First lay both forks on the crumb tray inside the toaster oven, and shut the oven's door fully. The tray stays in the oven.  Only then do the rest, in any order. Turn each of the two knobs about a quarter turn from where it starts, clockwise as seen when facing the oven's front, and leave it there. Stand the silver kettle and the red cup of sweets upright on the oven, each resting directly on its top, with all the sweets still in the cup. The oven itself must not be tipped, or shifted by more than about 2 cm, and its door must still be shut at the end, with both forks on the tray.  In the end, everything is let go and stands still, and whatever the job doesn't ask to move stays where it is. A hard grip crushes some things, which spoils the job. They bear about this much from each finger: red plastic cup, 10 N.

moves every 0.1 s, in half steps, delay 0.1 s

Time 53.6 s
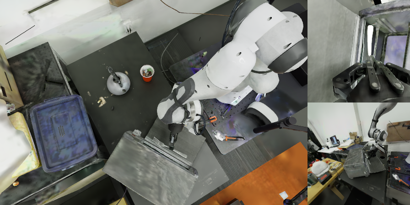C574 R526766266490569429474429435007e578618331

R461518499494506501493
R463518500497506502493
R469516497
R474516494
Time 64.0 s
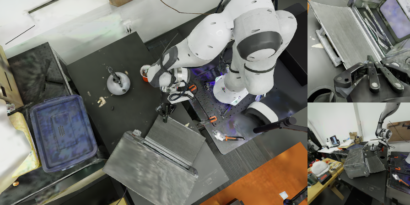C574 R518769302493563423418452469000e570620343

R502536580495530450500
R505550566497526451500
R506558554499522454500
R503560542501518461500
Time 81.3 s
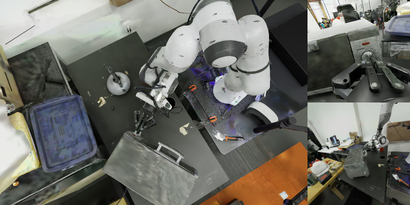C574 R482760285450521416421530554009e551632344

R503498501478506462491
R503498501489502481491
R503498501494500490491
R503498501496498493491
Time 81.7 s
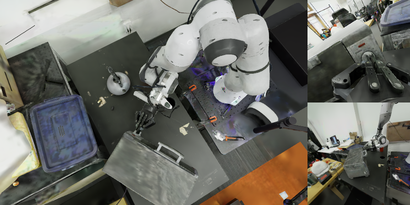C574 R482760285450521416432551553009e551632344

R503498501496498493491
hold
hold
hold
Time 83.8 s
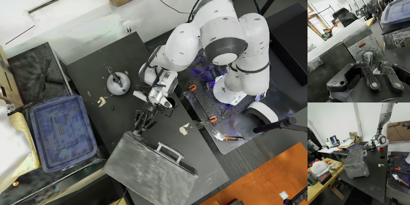C574 R483760285452521415433554551032e551632345

R519492542
R525494552507500512500
R528496553513498523500
R521500541518494536507
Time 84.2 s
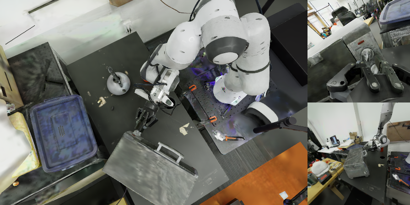C574 R485761289451523416432550553032e552631346

R515504526521492541507
R509508516523492544505
R506512510524492546500
R503516510524494546500
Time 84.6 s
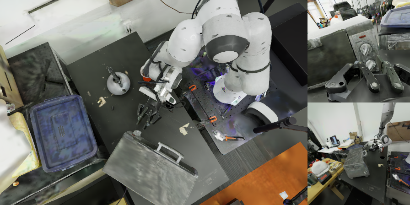C574 R487762292450525417422528556039e553631346

R499522510524494546500
R498526508524494546507
R498530508524494546507
R497532506525494548505
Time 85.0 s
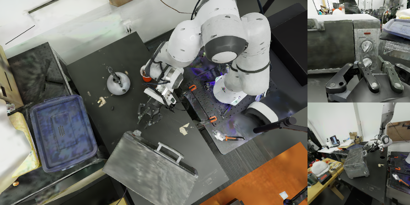C574 R488764293448525418416501554043e552631346

R497532506525496548500
R497532506525496548500
R497532506524496546500
R497534506524494546506
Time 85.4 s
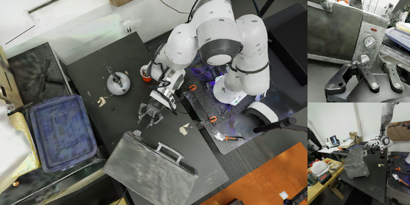C574 R489767294445524420417473549046e549634346

R497534506525494548506
R495534507527494547505
R495534507527494547500
R492534507527494547500
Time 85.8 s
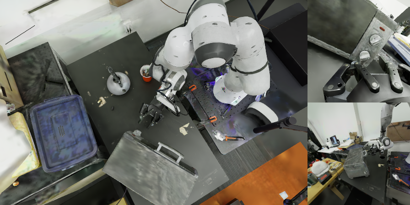C574 R490770294443523421424448540052e546637345

R491536505525494548500
R482532492517498534500
R475528480509500520500
R474522478503500510500
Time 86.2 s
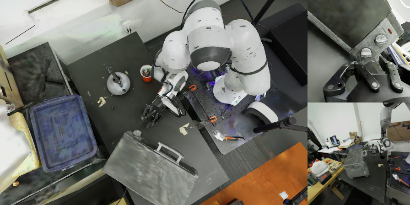C574 R490773295441521422436430530052e543640344

R474516474
R474516474
R475518477
R478520482
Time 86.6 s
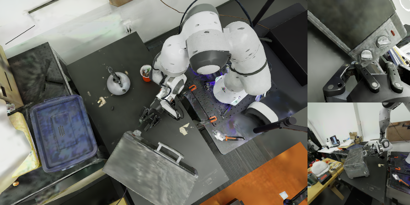C574 R487773291441520422438427529052e542641342

R481522483
R480522486
R479524484
R480524481
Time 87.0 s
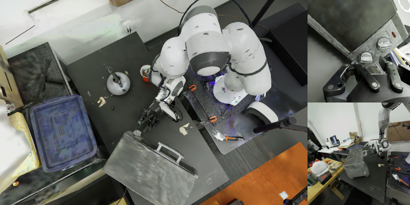C574 R486773289441519422438427529052e542641341

R482524485
R485524490
R488524495
R488524500
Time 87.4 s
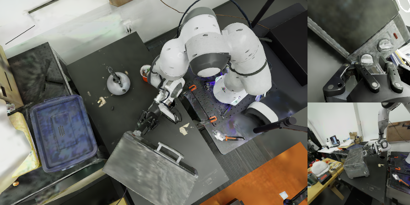C574 R485773287441519422438427529052e542642340

R490520499
R493514499
R495508499
hold
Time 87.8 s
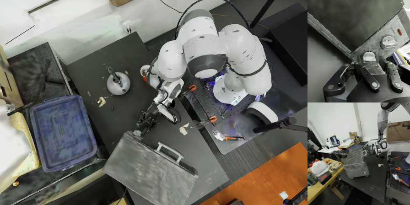C574 R484776287441520422438427529052e540644340

hold
R501496502
R501494502
R502494503
R502494503
R502494503
R502494503
R502494503
R502494503
R502494503498500501460
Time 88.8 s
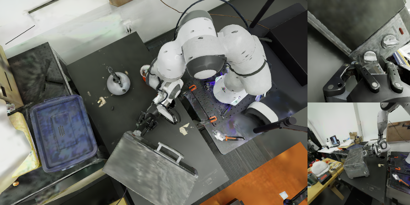C574 R483776286441520422438427529052e540645339

R503494501498500501460
R503496501498500501460
R504496500498500501460
R505496497500500500467
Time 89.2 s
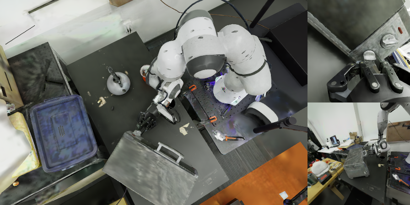C574 R483776287440520422438427529033e540644340

R505496497500500500467
R505496497500500500467
R505496497
R505496497
R505496497
R505496497
R510500497493498488490
R514502497488498475490
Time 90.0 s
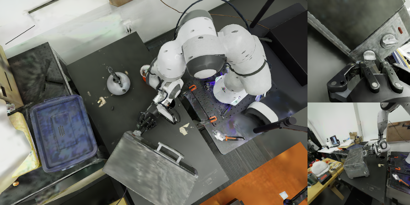C574 R483776287440520423438427530033e540644340

R512502498481498463490
R512502498478498457490
R512502498475498457490
R510502497474498455490
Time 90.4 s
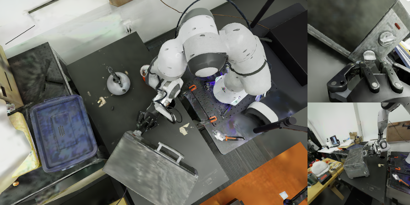C574 R483776287441522422429440536033e540643341

R509502495474498455490
R506500494474498455490
R503500494474498455490
R502500492474498455490
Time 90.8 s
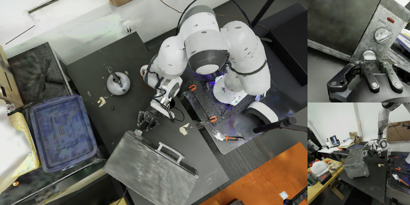C574 R484776287444525421420460544033e541642342

R502498492473498456490
R502498492473498456490
R501498493473498456490
R500498491473498456490
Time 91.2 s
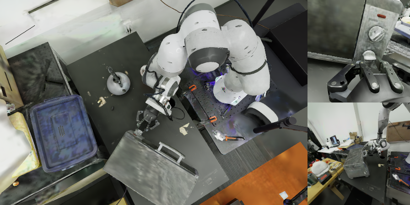C574 R485776287448526419415483549033e541642344

R500496491473498456490
R497496490472498454490
R497496490472498454490
R497496490472498454490
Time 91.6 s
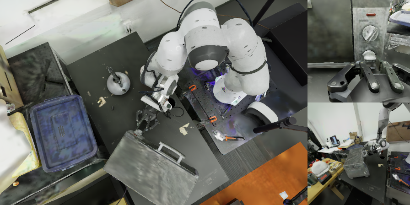C574 R485776287452526417415507552033e541642345

R494494490471498457490
R494494490471498457490
R491494489469498458490
R490494487468498456490
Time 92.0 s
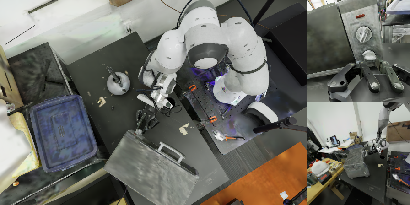C574 R486776288455527415420530551033e541642347

R489494488468498456490
R489494488468500456490
R485494490468502456490
R482496492468504456490
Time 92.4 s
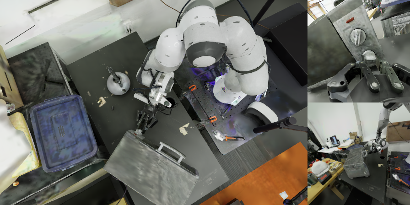C574 R486776288459526412429552548033e541643348

R482496492473502469490
R482496492479500480490
R482496492485500490490
R482496492487498494490
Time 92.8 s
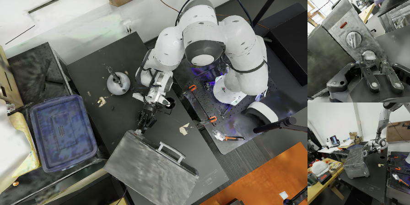C574 R486776288461525411438564545033e540643350

R482496492486498496490
R482496492486498496490
R482496492490498499490
R482496492491498500490
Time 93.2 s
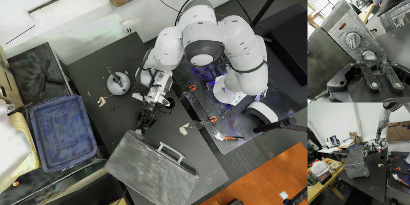C574 R486776288461523411440567544033e540644350

R482496492
R483496494
R485496495
R489496497
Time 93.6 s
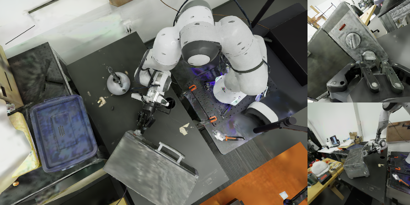C574 R485776287462520410440569541033e538646351

R492496498
R492496498
R492498498
R492498498
R492498498
R492498498
R495498499
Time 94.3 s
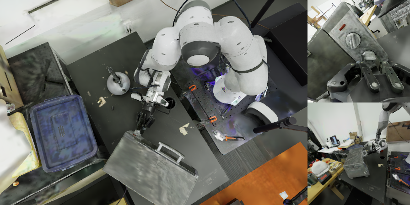C574 R484776287463520409440569540032e538646351

R496498500
R496498500
hold
hold
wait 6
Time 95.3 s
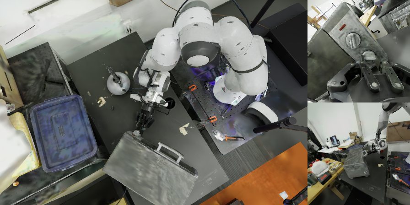C574 R484776286462520409439569540032e538646351

hold
R501498502503502501519
R501498502503502501519
R502498503502500499519
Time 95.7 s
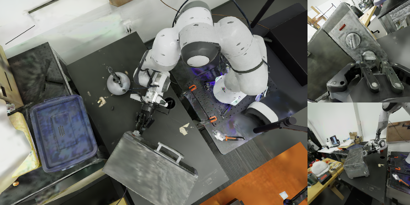C574 R483775286462519410439568541036e538646350

R512504505503498498511
R523518508
R527528510504498495500
R527528510504498495500
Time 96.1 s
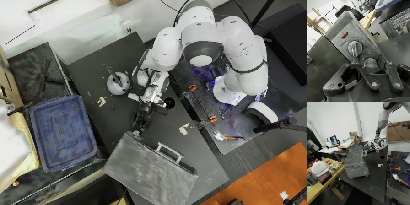C574 R481772285461519410439568541050e539645350

R519522510
R510516506
R504510502
R498506501
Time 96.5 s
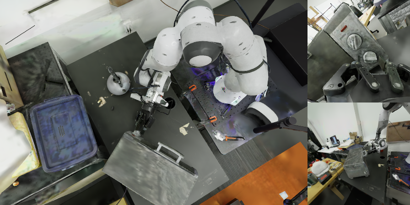C574 R484775286462521410441569541050e539645350

R496502500
R494502501
R506498522
R518496543
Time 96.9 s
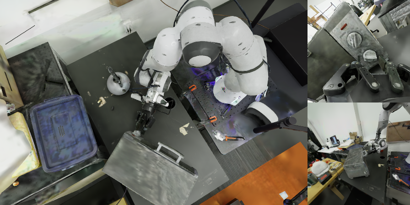C574 R485776287462521410440568541050e539645350

R518480568506492506500
R518462584511484512500
R507436588518474520493
R495414584523468524493
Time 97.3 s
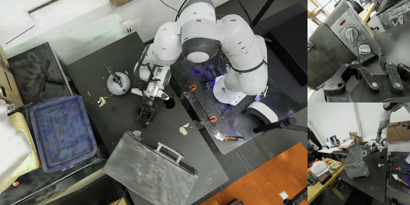C574 R487776296467525409436565541049e540644354

R484402578526464526495
R482400573530464524500
R481406571531464522500
R482410570531464522500
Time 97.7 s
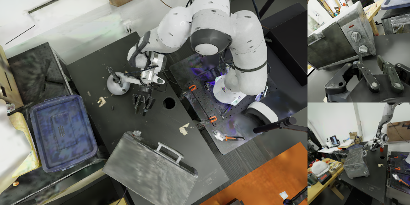C574 R485766310481534408420549534043e548636356

R482416570531464519500
R481420571531464519500
R477428568531464519500
R473436566530464520500
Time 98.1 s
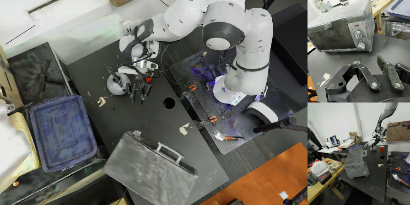C574 R483755323494547412409533524043e555629356

R468444562530464520500
R466452558529462518500
R461462557529460518500
R457470554527458519500
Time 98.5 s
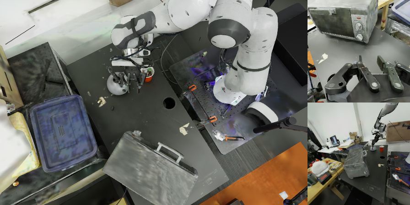C574 R478749335504562422402519510043e559627356

R453478550524456518500
R449488548524456518500
R443502546525454516500
R441512545525454516500
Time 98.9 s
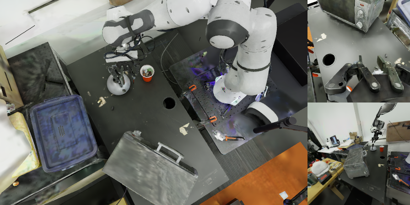C574 R471746346511575435401508492043e557628356

R435518544524452514500
R431522544527452515500
R431524541524456514500
R437522536523462512500
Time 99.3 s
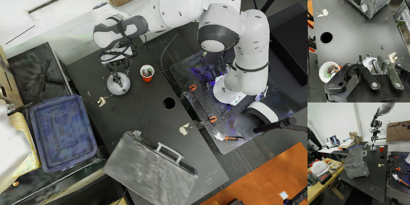C574 R463748355517585450405502470043e552632356

R444520527518468511500
R460514514513478506500
R465510511510480506500
R470508508510482506500
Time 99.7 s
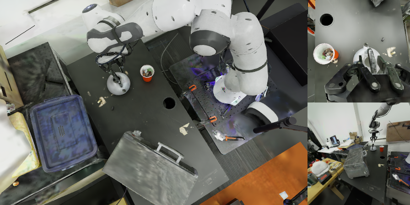C574 R457751360519590461410501456043e547636355

R472506507508484507500
R474504503507486505500
R476504502506486503500
R478504501506488503500
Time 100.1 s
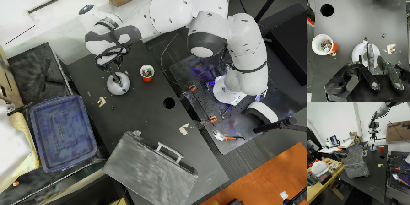C574 R453752363519592467413500450043e545638355

R477506499506488503500
R478506498506488503500
R483504494504492502500
R488502491501494502500
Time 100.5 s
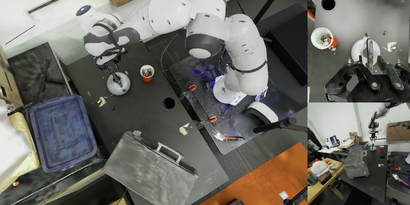C574 R451753365519594471416500446043e544640355

R491500489
R493498488
R493498488
R494498485
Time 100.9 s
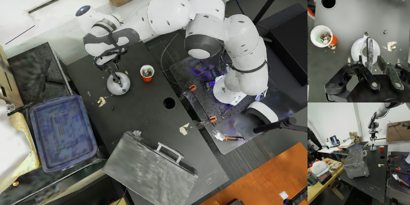C574 R451753366519594471417500445043e543640355

R495498487
R496500489
R499500494
hold
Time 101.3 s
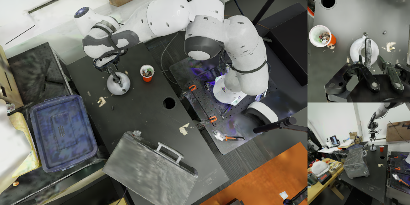C574 R450753364519594472417500444043e543640354

hold
R501496497
R502496496
R502496496
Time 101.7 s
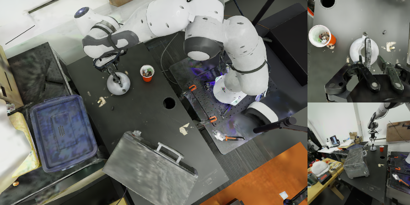C574 R450753364519594472417500444043e543641354

R503498498
R503498498
R503498498
hold
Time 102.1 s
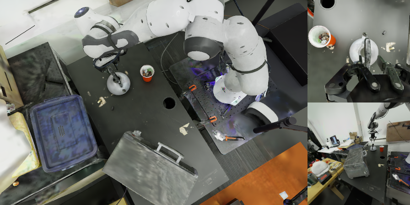C574 R450753364519594472417500444043e543641354

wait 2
R505522493
R508540486500498500500
R508546486
R509552483
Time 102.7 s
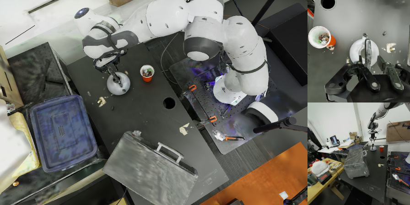C574 R451755363520594471417500444043e542641353

R507550484
R505546485
R503536489
R503530489503500505500
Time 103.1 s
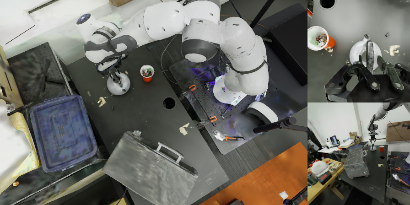C574 R452761362522593471418501443043e541643353

R502528492503500505500
R501528490503500505500
R501528490503500505500
R503530489503500505500
